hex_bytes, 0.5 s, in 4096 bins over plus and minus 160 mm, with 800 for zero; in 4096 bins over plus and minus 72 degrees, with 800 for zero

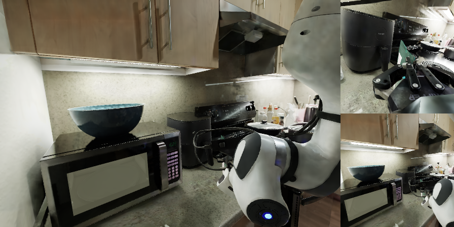R 246 250 560, 22 5 97, 96 -17 -20, 7. Camera 446, -1 14 99, 100 4 0

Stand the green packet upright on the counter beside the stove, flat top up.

7697F18177FF7F9825FFB
